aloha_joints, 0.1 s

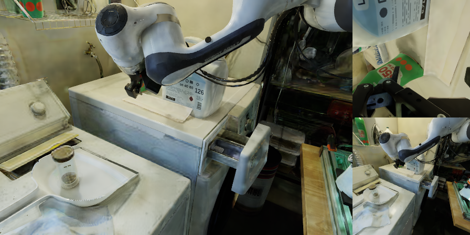R joints 20 40 5 -72 -55 100 39, 737 113 115, 25 -73 -64, 10 67 -73, 87. Camera 334 727 373, 36 -80 -47, -90 -44 5
[0.357, 0.701, 0.085, -1.257, -0.952, 1.739, 0.687, 0.99]

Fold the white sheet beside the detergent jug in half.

done
